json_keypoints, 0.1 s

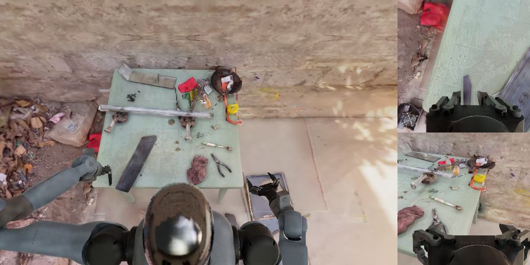R 305 -328 189, 79 22 -57, 27 -96 1, 103. L 366 427 49, 22 3 -98, 23 -97 2, 30. Camera -24 -28 1287, 45 -2 -89, -1 -100 2
{"right": {"points": [209.7, -353.7, 257.7, 288.0, -268.4, 188.5, 321.3, -387.1, 189.8]}, "left": {"points": [339.6, 423.6, 166.4, 371.3, 402.6, 49.8, 359.7, 451.5, 48.7]}}

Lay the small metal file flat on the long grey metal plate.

{"left": {"points": [334.2, 424.3, 142.2, 364.4, 403.4, 25.3, 353.5, 452.1, 24.4]}}
